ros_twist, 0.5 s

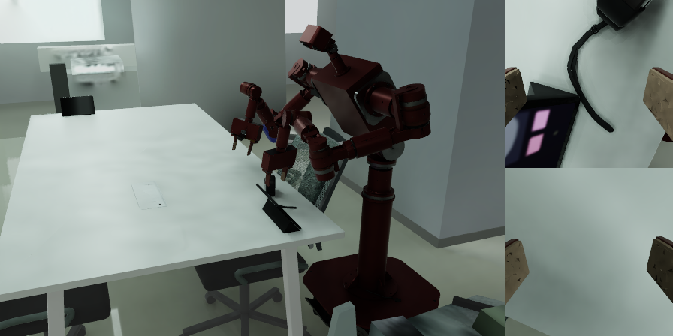R 329 -416 123, 25 0 -97, 64 -75 17, 74. L 312 -39 106, 5 -22 -97, -96 -29 1, 74. Camera 1042 1675 839, -32 -88 -34, -94 34 0

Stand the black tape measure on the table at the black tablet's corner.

right_twist: {linear: {x: 0.000, y: 0.000, z: 0.000}, angular: {x: 0.00, y: 0.00, z: 0.00}}
right_gripper: {position: 0.074}
left_twist: {linear: {x: -0.048, y: -0.101, z: -0.003}, angular: {x: -0.24, y: 0.12, z: -0.75}}
left_gripper: {position: 0.074}
